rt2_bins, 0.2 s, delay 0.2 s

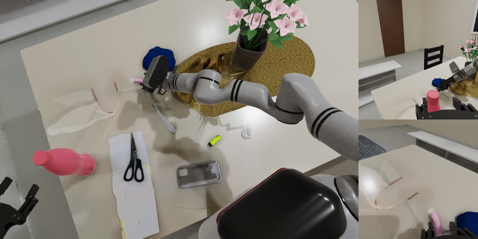R 557 -40 42, 64 32 -70, 54 -83 11, 38. L 371 353 336, 62 -69 -37, -75 -66 0, 58. Camera 192 62 873, 20 -14 -97, -57 -82 0

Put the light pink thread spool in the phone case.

0 130 130 126 128 128 128 104 128 128 128 128 128 128 24
